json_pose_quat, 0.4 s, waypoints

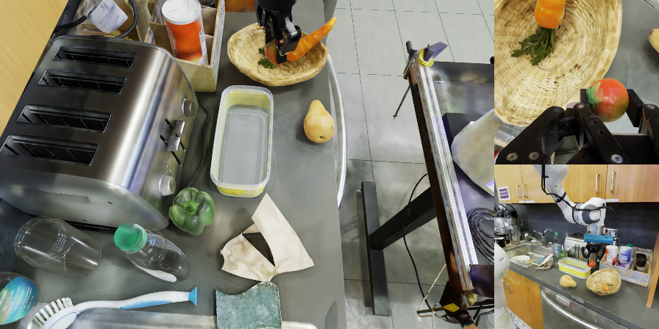R 472 -135 135, -6 1 -100, -49 87 4, 41. Camera 497 376 607, 3 -46 -89, -100 -7 0
{"arm": {"position": [0.472, -0.135, 0.135], "rotation": [0.030, 0.254, -0.967, -0.013], "gripper": 0.041}}

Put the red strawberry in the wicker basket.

{"arm": {"position": [0.490, -0.185, 0.098], "rotation": [0.043, 0.315, -0.948, 0.023], "gripper": 0.001}}
